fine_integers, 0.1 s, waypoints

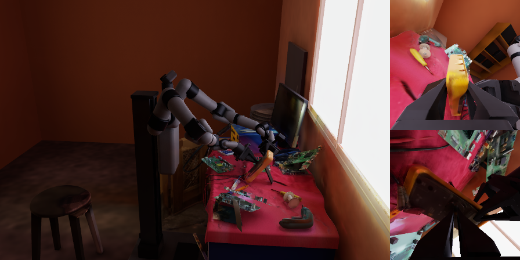R 509 -83 103, 82 -6 -57, 50 58 65, 6. L 567 -75 131, -16 -98 -14, -81 5 58, 33. Base. Camera 427 -1748 876, -13 93 -34, 99 14 0
50884,-8309,10291,10533,19536,4715,630,56722,-7521,13103,14895,-9198,5765,3266,0,0,0

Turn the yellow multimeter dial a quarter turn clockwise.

50976,-8293,10230,10517,19658,4666,0,56600,-7718,13181,14909,-9163,5780,2558,0,0,6
